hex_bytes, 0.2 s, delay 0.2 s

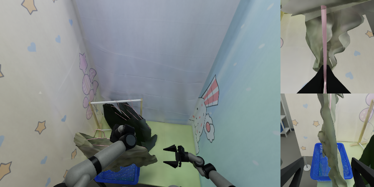R 147 872 325, -98 14 11, 11 -1 99, 71. L -164 748 366, -56 83 4, -11 -3 -99, 3. Camera 1319, 0 71 70, 100 1 0

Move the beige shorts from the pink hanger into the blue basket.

80F81085C80A85980232B81B801837800800800FFF
